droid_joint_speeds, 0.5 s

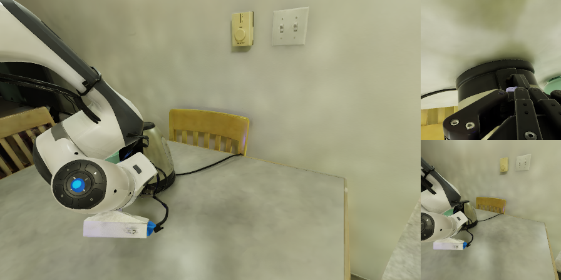R joints -23 29 12 -129 104 146 -139, 579 -20 60, 56 50 -66, -51 84 20, 0. Camera 279 -473 460, 76 46 -45, 48 -87 -8

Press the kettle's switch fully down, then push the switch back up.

[0.01, 0.07, -0.01, 0.04, 0.06, 0.00, -0.07, 1.00]
